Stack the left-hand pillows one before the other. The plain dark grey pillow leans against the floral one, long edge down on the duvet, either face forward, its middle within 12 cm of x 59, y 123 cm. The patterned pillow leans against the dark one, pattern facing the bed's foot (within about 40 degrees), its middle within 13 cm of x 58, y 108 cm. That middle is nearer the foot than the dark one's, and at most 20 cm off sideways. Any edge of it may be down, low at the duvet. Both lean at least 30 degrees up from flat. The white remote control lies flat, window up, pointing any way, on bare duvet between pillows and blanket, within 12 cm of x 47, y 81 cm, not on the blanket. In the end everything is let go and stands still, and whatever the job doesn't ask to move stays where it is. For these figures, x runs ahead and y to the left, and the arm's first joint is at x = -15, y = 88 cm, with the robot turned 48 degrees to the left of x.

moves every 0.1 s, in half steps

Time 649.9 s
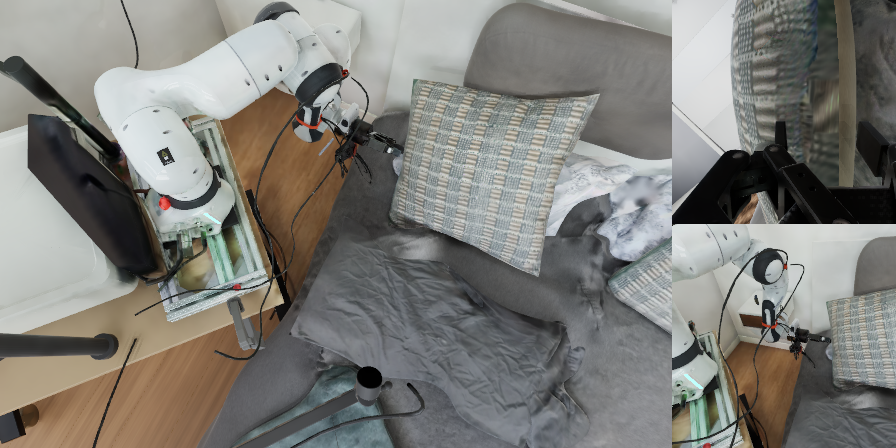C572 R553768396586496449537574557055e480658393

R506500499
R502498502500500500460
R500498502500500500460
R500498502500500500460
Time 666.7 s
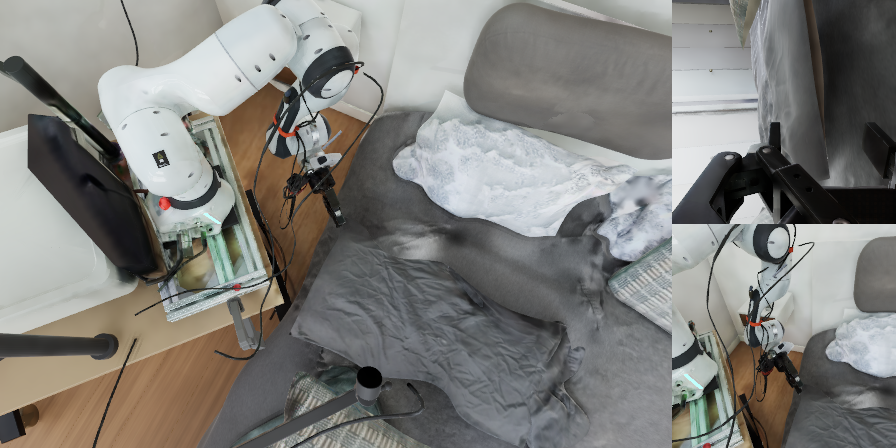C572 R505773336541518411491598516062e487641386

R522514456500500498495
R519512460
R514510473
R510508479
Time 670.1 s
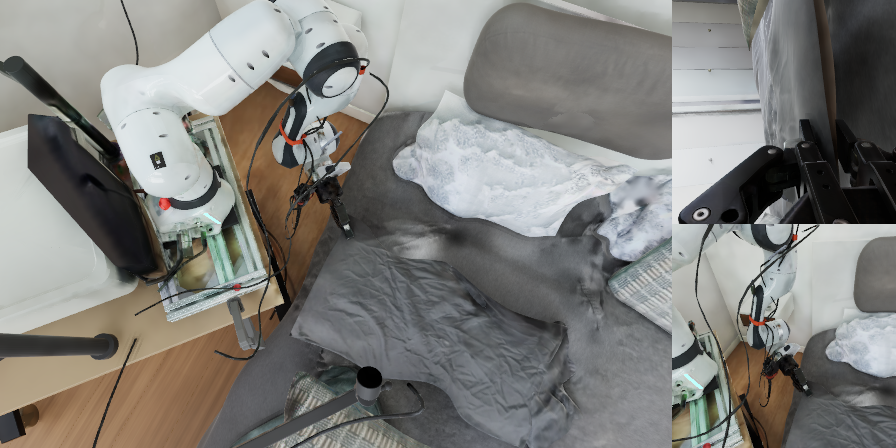C572 R510765326541519411489598516021e489632381

R503426494
R504422496502500504490
R505420494500500504490
R505418492501500506490
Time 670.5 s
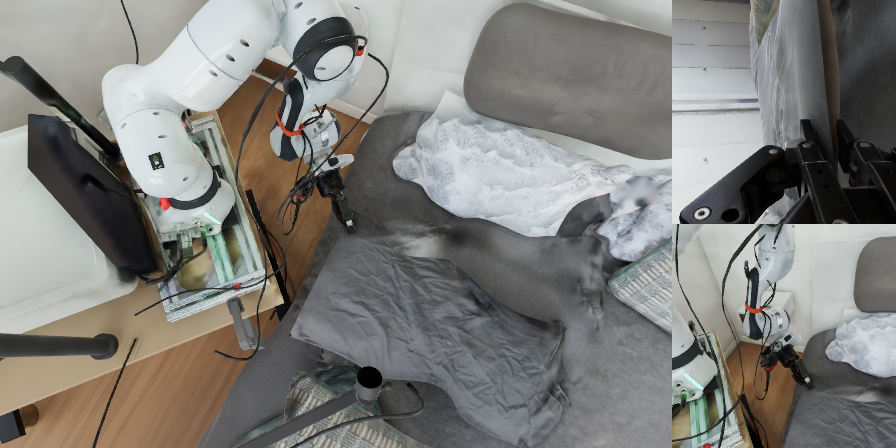C572 R511753326541523412486597518020e487618377

R509416489503500506490
R509416489503500506490
R515412489503498506490
R519412490505498506490
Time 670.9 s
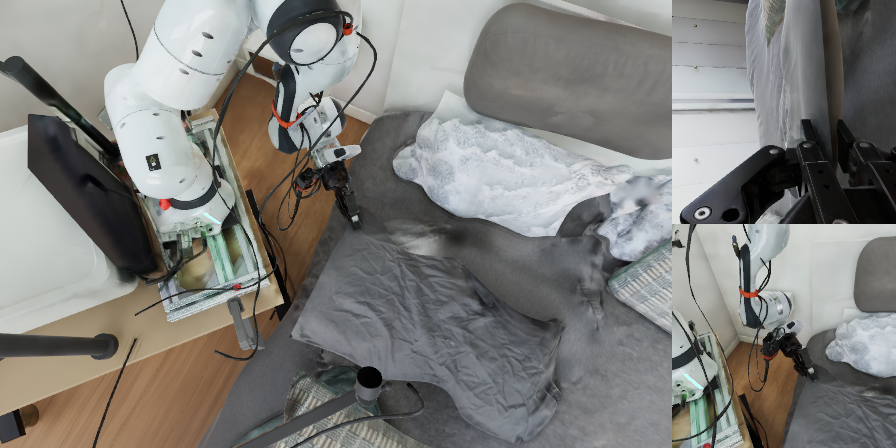C572 R515736324540528413480595522019e480598369

R523412490507500507490
R527410488509500507490
R527412488509500507490
R527410488507498507490
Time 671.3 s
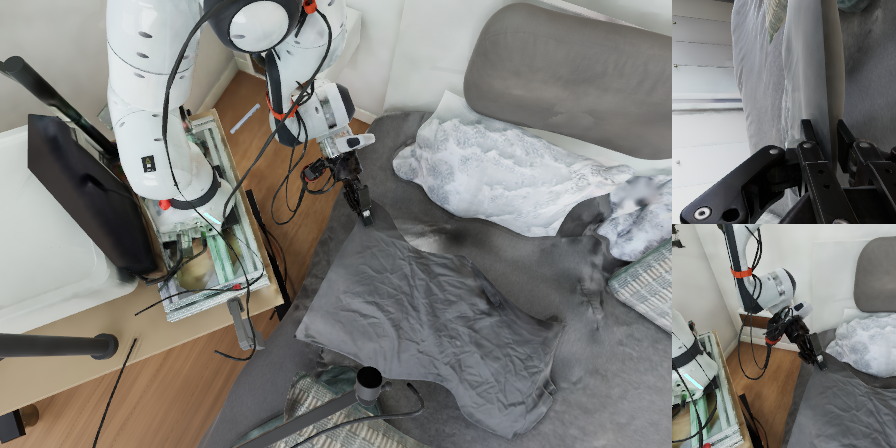C572 R520720322537538415474592530019e467580359

R529410489507498507490
R529408487507500507490
R529410487507502507490
R529410487506502505490
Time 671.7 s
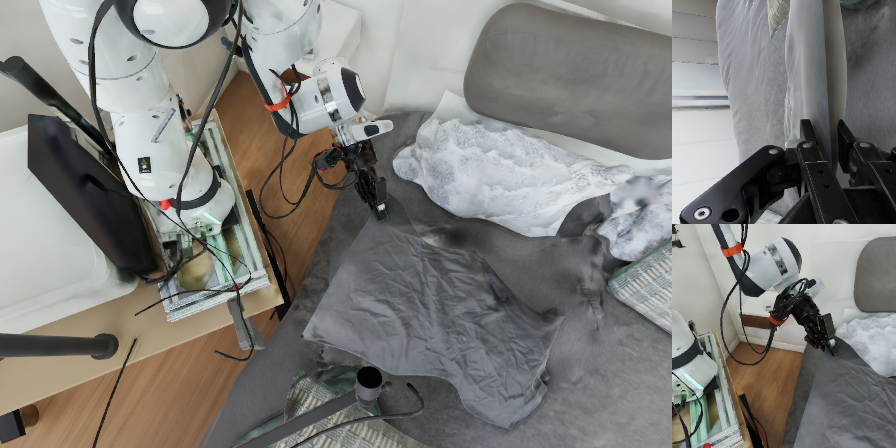C572 R527704321534547419468587537020e451569350

R534414493506500505490
R536414499505500506490
R543420508503502506490
R548426516502502504490
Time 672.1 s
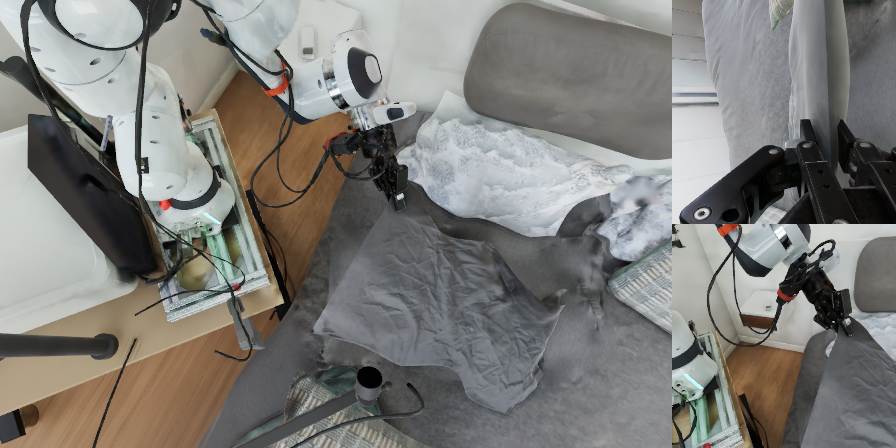C572 R535690322532554422463583542020e441565346

R556432525502502504490
R561432531500502502490
R564436539500504504490
R564440541
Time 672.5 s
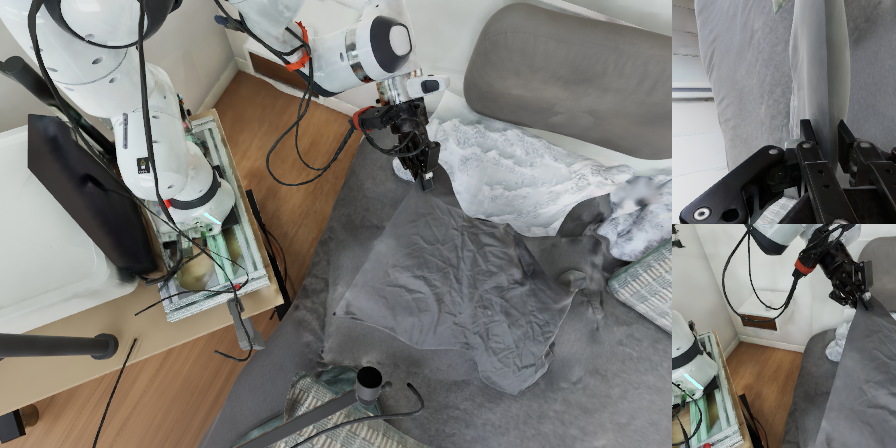C572 R548679330530558424461580546020e442565347

R566442540500504502490
R566440540500502502490
R566440542500502504490
R564442543498504504490
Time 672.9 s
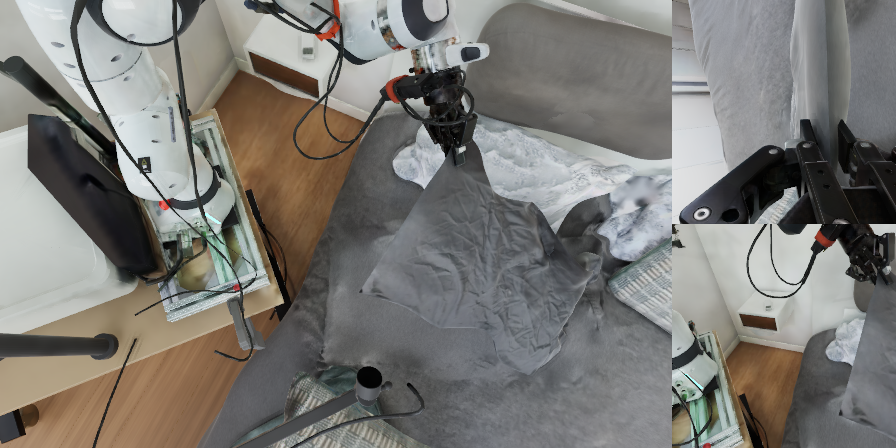C572 R562670339528561426459577548020e448568350

R562444543500504504490
R564442541
R560444539502504500490
R553450536502506500490
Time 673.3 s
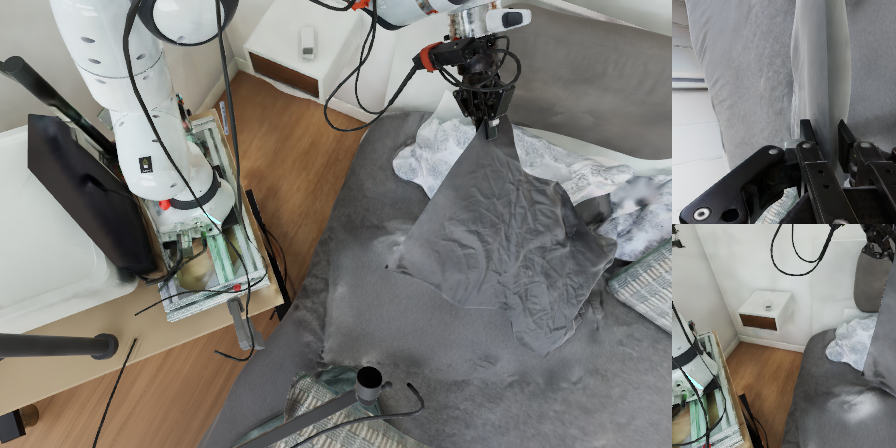C572 R575661349526564428458575552020e456572353

R541462529506508497490
R532468523508510495490
R519478514509512491490
R511488511511514489490
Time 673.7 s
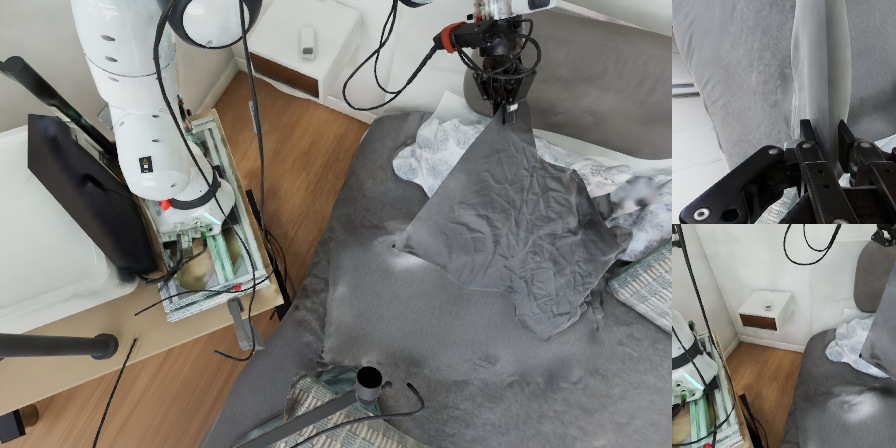C572 R581658354523569432465571561020e460574355

R503496506513516485490
R500498502515516483490
R496500500515516483490
R492502499517516483490
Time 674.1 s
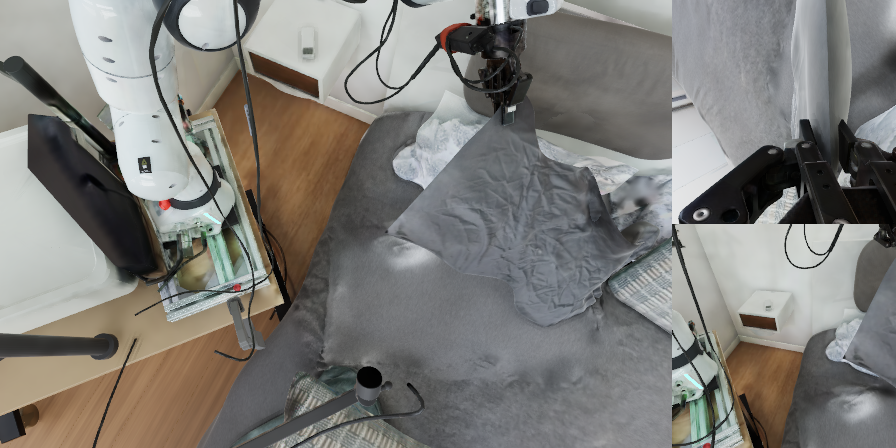C572 R582660355524575438481566573021e460574354

R488504499515516483490
R488506499515516483490
R482510502512514481490
R474518502512514479490
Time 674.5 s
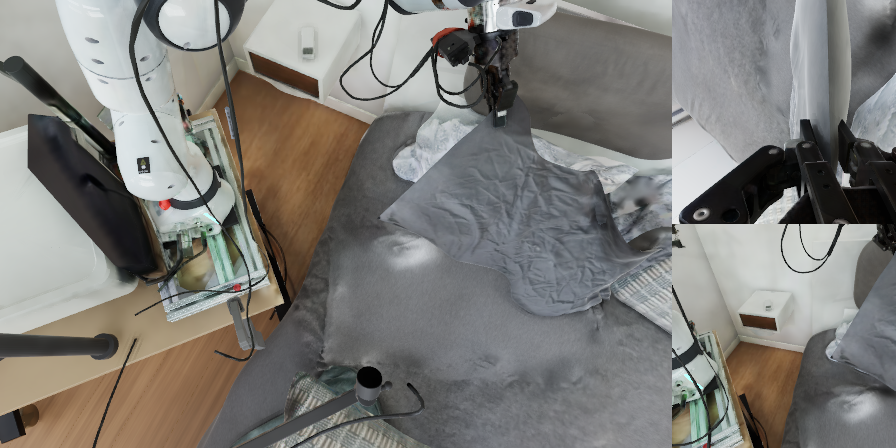C572 R579663356527578444498559581020e456572352

R460530503510512479490
R454538502508512479490
R450548504508512477490
R446554503506510477490
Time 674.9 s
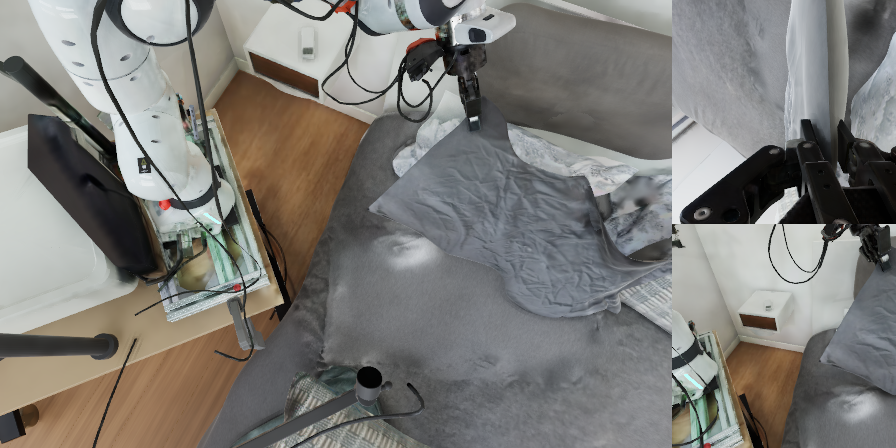C572 R571670359533578447512553584019e450569350

R444558503502508480490
R446560501500508482490
R450562504499506484490
R452562504497504484490
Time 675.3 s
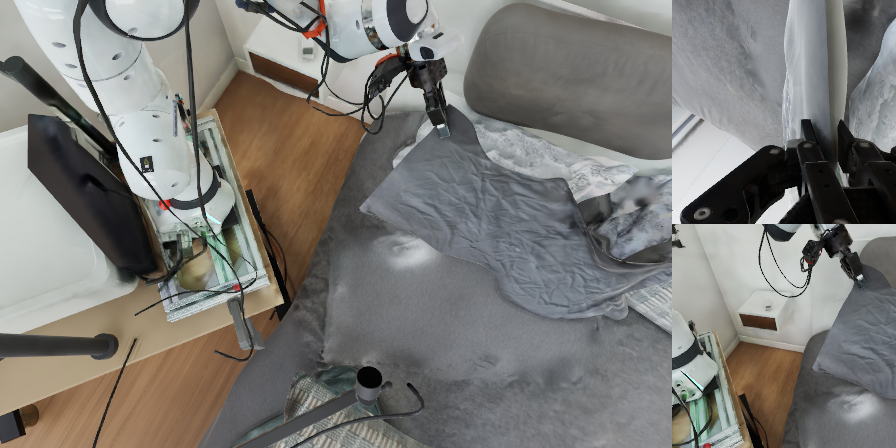C572 R558683363542573446523549584019e446567351

R454562504495504486490
R458564506493502487490
R462562507493502489490
R464562507493502489490
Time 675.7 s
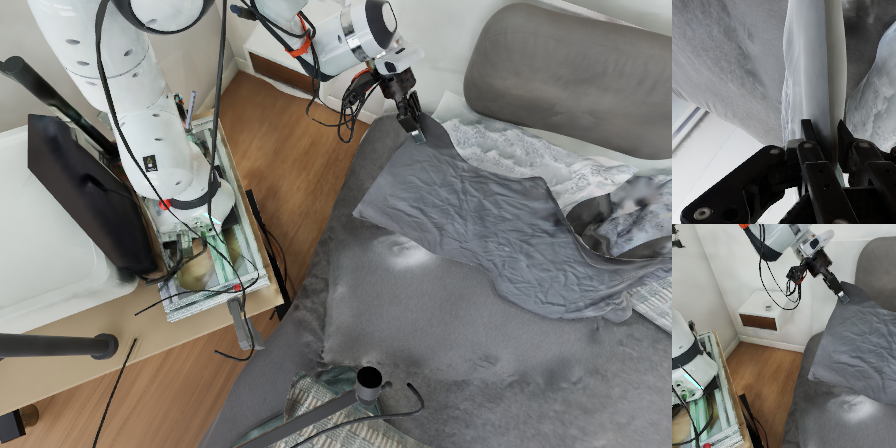C572 R550695366547568444527549583019e448568353

R468558507493504489490
R470558507491502489490
R474556506491502491490
R476554506491502491490
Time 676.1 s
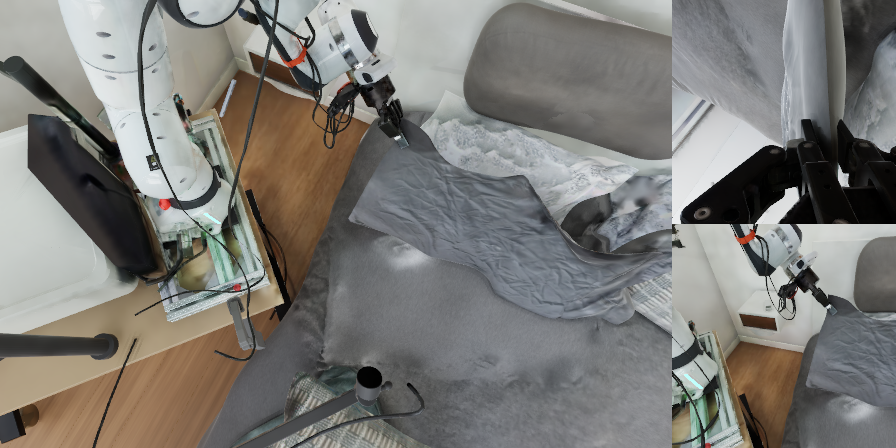C572 R542709370552562441530551581019e455573360

R481552508491502493490
R483552510491502493490
R489546513489502493490
R493542513490502495490
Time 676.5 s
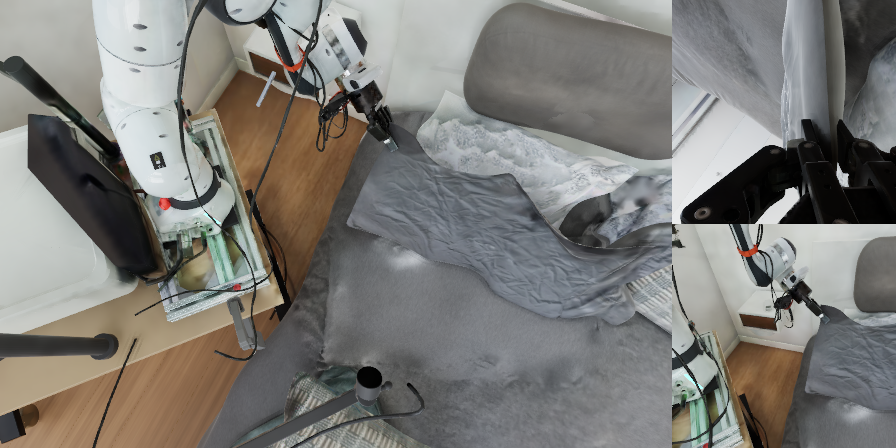C572 R538720375555557438532554578018e462580368

R499536516488502497490
R504530518488502497490
R508526519488502499490
R510524521486502501490
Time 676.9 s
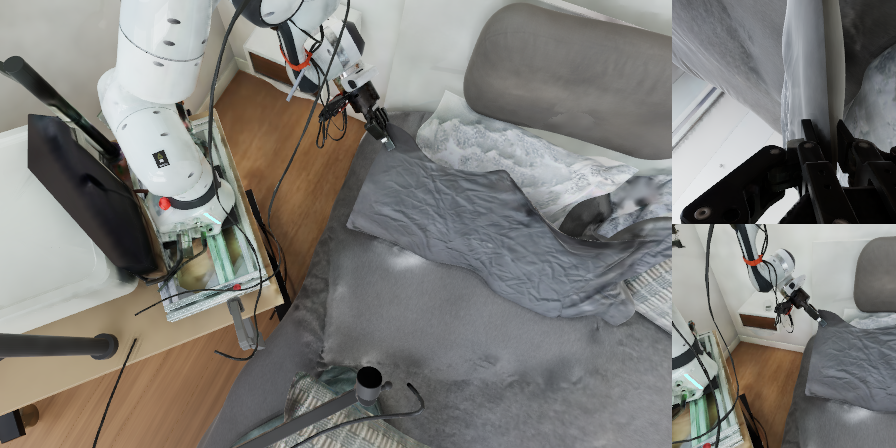C572 R538728380555552434532560574018e468588375

R512520521486502501490
R514520523486502501490
R512518519486502501490
R512516519488502501490
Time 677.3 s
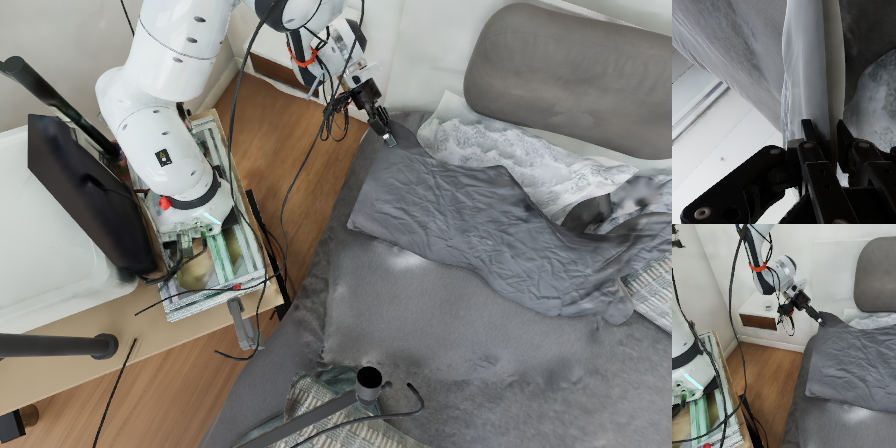C572 R540733385553548430531566569018e472597381

R509512515490502501490e503532530
R509510513488502503490e500528528
R505506508492500503490
hold
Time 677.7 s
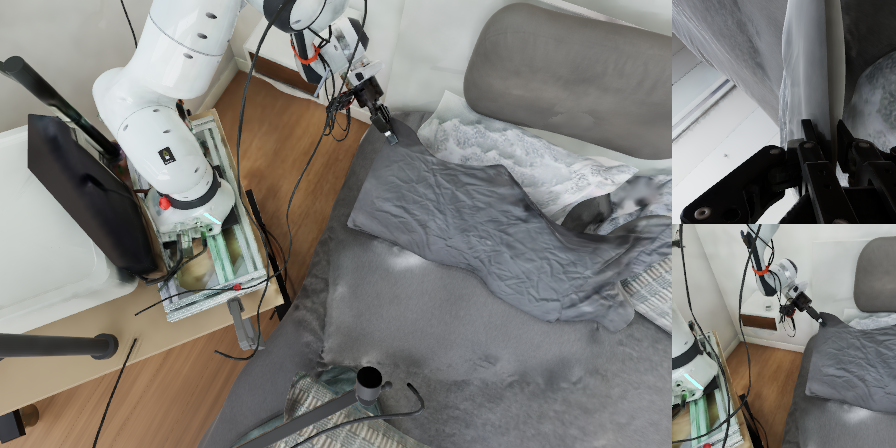C572 R541736388552545428530569565018e473602385

R500494496
R500494496
R500494496
R498494496
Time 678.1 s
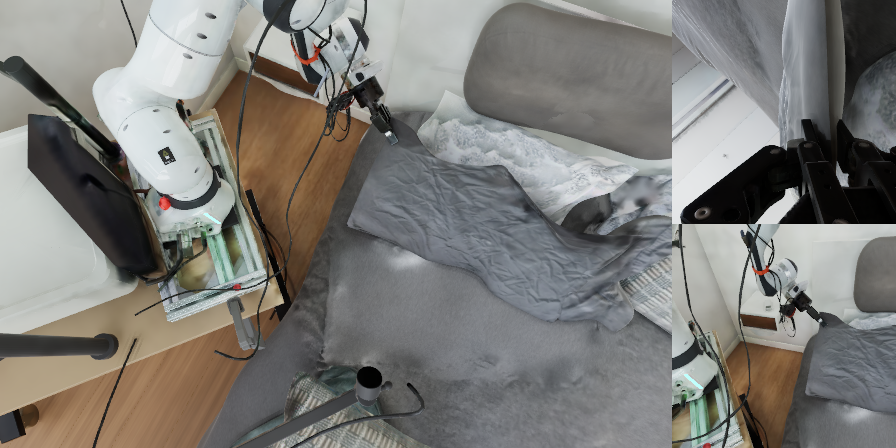C572 R542736388552545428530570565018e473602385

R498494496
R498496498
hold
hold
hold
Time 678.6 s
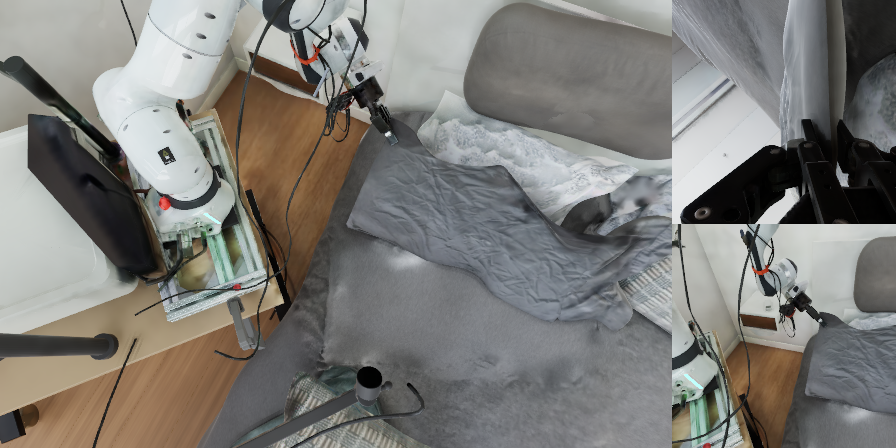C572 R541735387552545428530570565018e473601385

R500498500500500498540
R500498500500500498540
R500498500500500498540
R500504502502500502536
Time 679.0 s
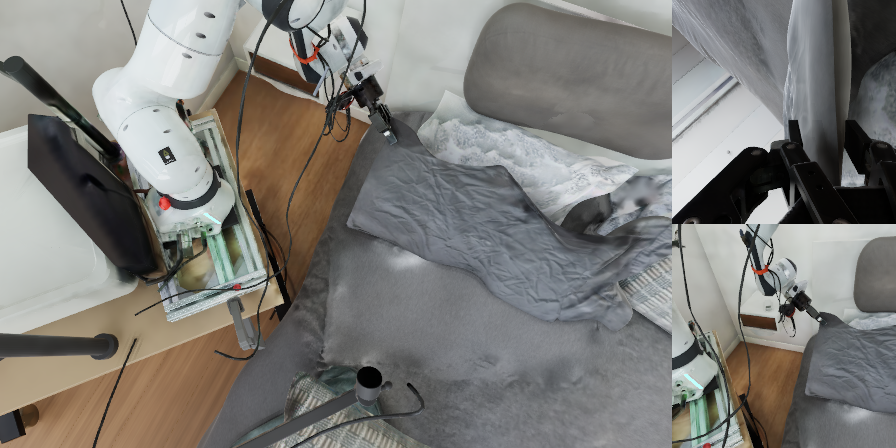C572 R541734388553544427531570564042e472601385

R500506500502500502527
R500506500500500502518
R500504500500500500509
hold
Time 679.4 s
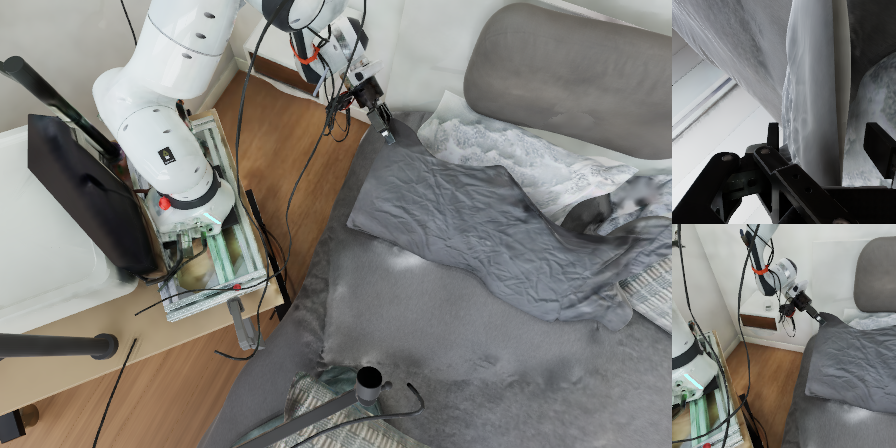C572 R541735387553544427530570565065e473601385

hold
hold
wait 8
R487488517
R477474534500498502500
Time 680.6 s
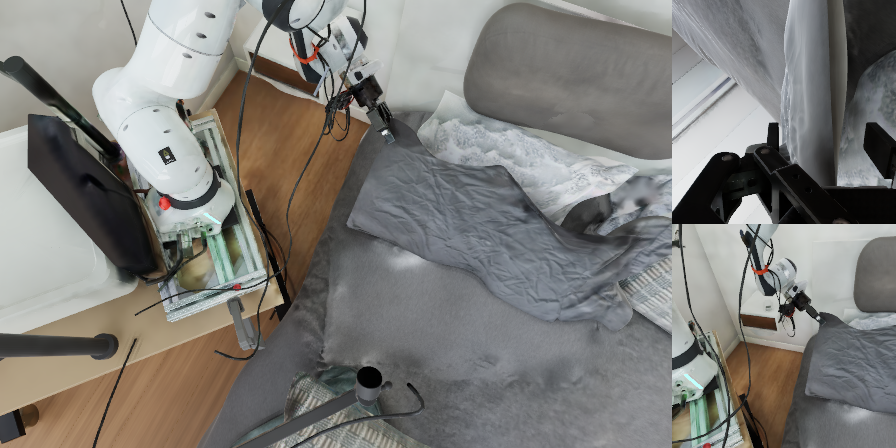C572 R540734390553544428530570565065e472601386

R462462549500496504500
R456460550501494506500
R452468552501490512500
R451472558501484514500
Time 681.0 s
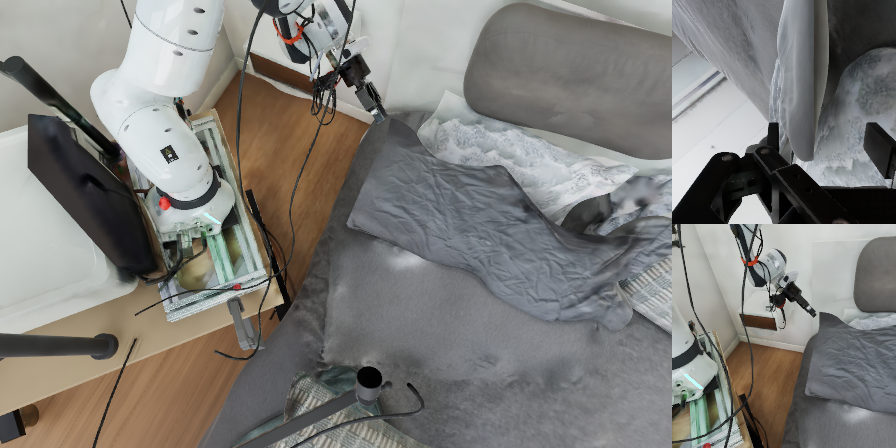C572 R532727402555548432522571567065e466595386

R447476563502478520500
R445484561502472524500
R445488561504470528500
R445490561505466530500
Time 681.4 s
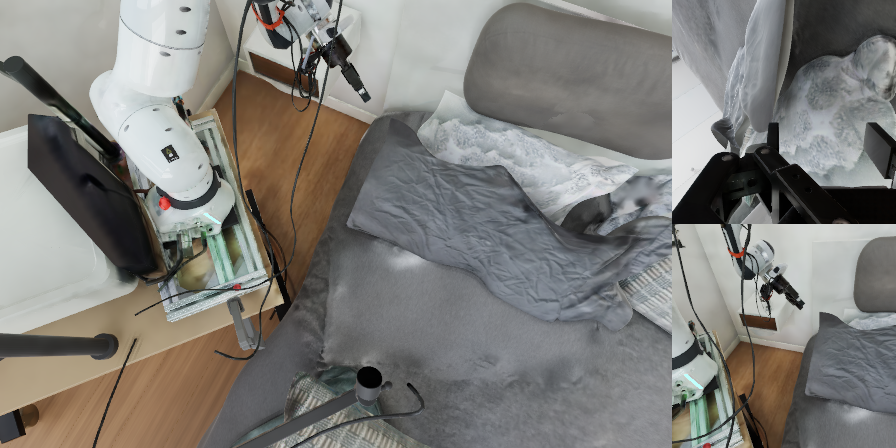C572 R521724416559559445494571570065e461589384

R443492563503464532500
R445494561503464532500
R445496565503466532505
R445496565505466532505
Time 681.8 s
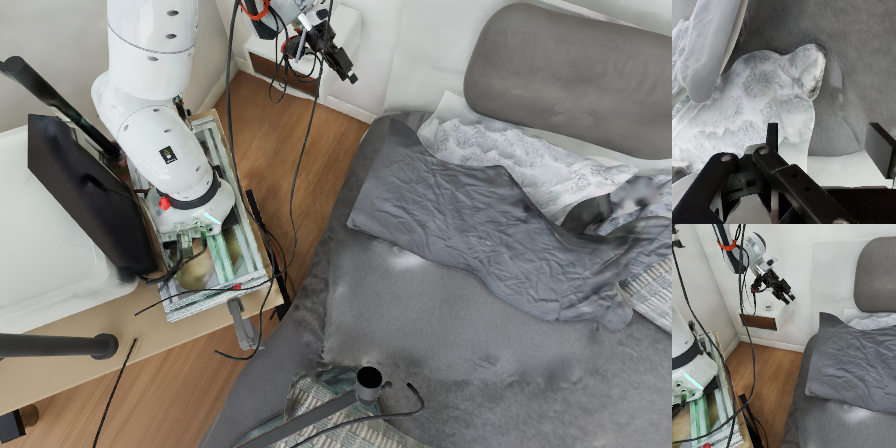C572 R509724430556573462460565565068e457584381

R445498565505464532500
R445500565503464532500
R448504567503464532500
R448506573503466530500
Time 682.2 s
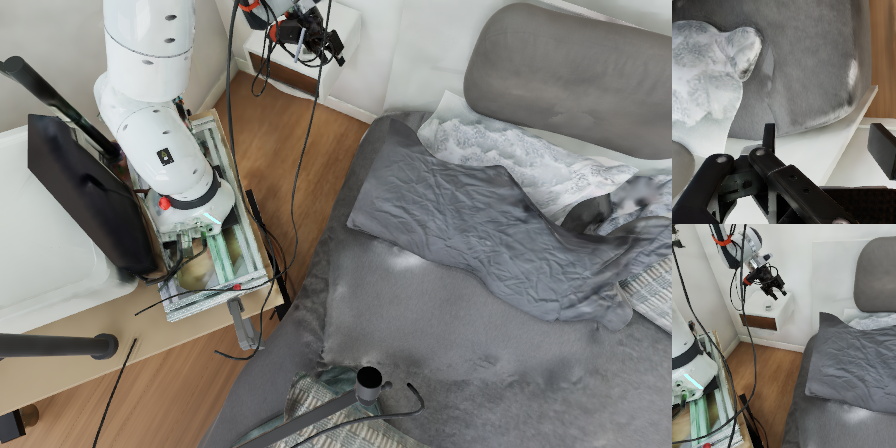C572 R498724445547586478431551551070e457582379

R450512577503464532500
R452516576503464532500
R455516578505464532500
R452516576503464532500
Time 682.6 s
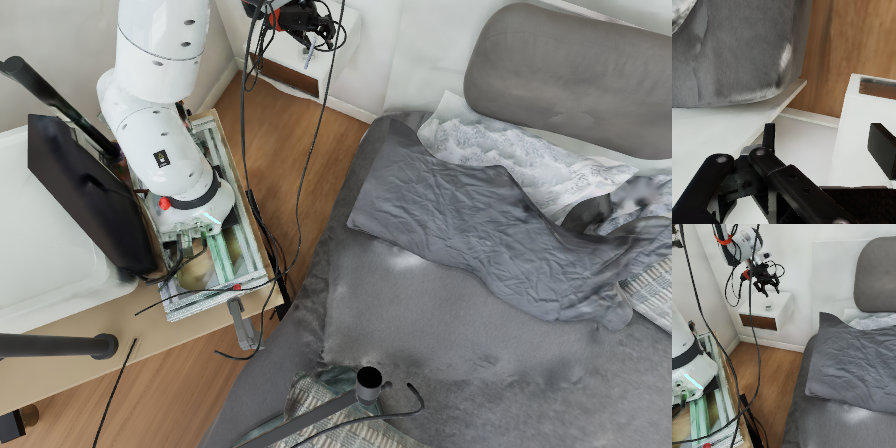C572 R489727459533594490412534533070e461585380

R450516577503466532500
R452514576503466532500e530540519
R458514570502468528500e528540520
R460512566502470526500
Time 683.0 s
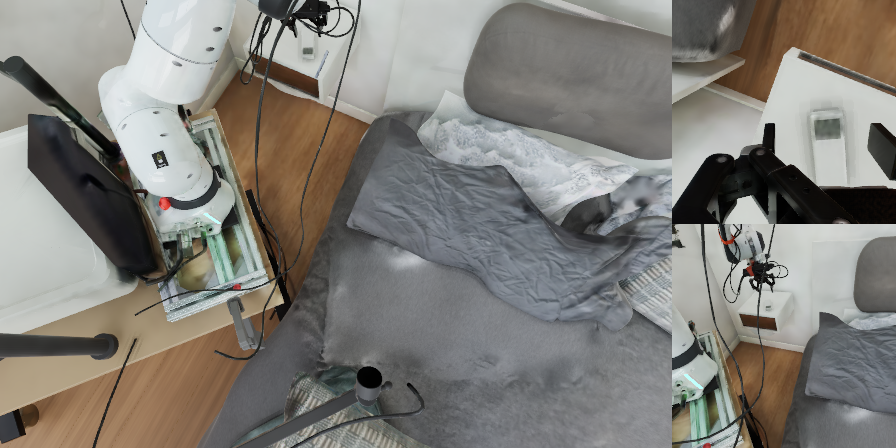C572 R478731476511599498401512507070e468594384

R463510559502474524500
R468508553502476522500
R486502527501486512500
R495498508
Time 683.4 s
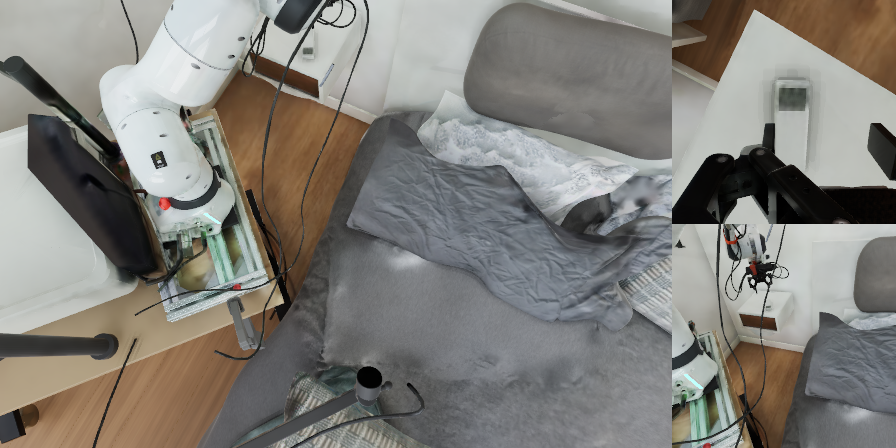C572 R472733485500600500400500494070e472602387

R500494498
R500494498
R500496498
hold
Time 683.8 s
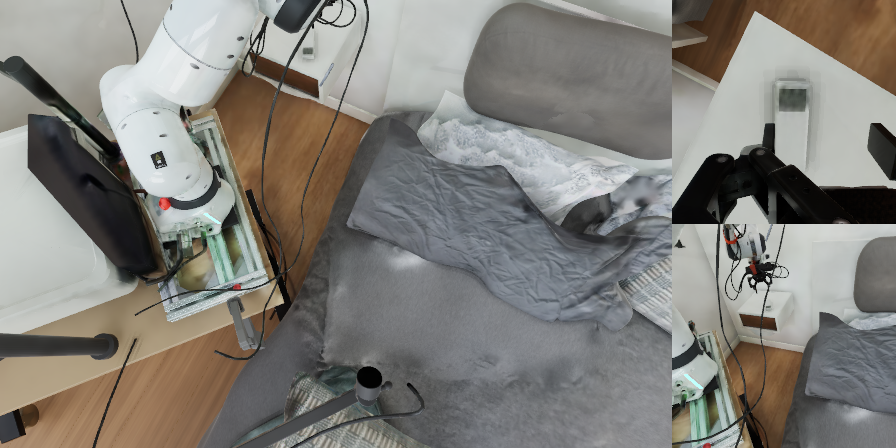C572 R472733485500600500400500494070e472602386

hold
hold
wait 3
R503518512
R506536524
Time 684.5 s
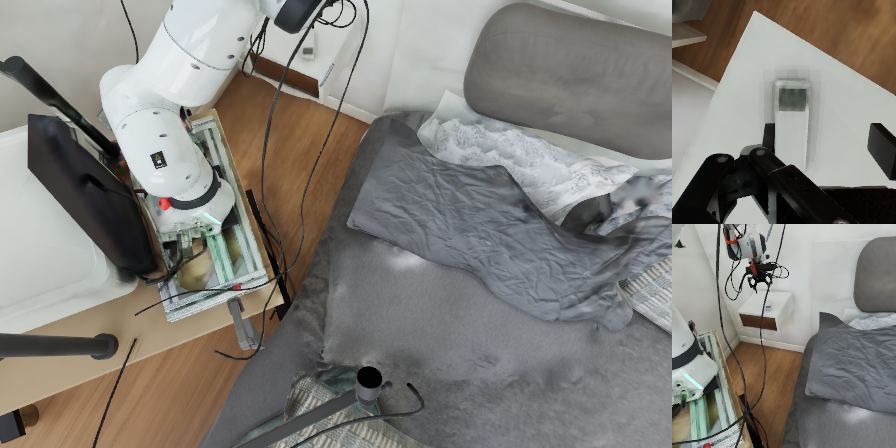C572 R473734485500600500400500494070e472603387

R509558539500502500500
R510568545
R512568545
R512570541
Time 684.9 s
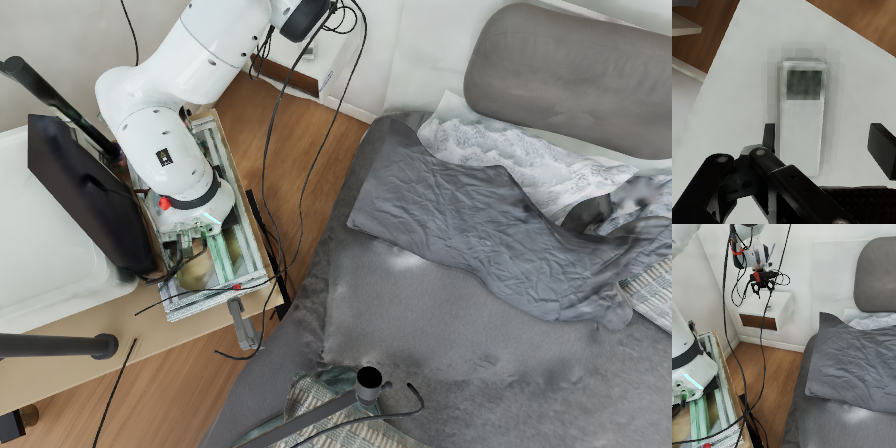C572 R474747493499600500400499495070e473615395

R511566529
R508562519500502498500
R505548512500502498495
R503542508500500498495
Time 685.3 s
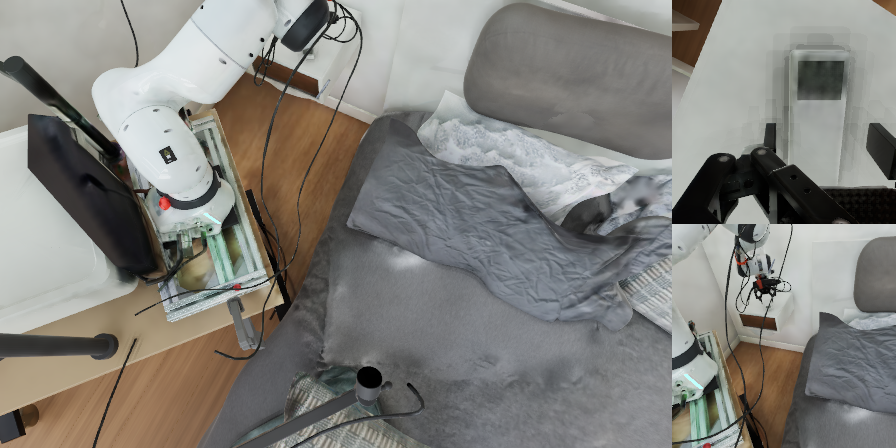C572 R475758496499600500400499496066e472625399

R502532504
R502526504
R502512504
R502504504
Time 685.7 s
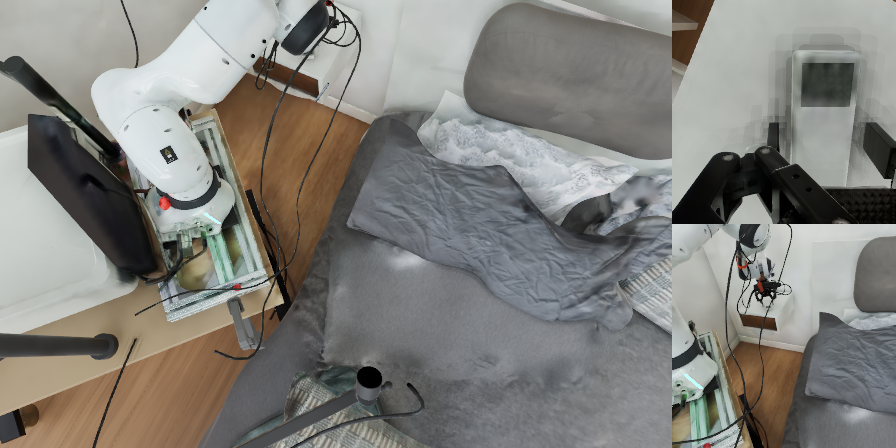C572 R475762497499600500400499496064e472629400

R500502502500500500460
R502502500500500500460
R500504500500500500460
R500502500500500500460
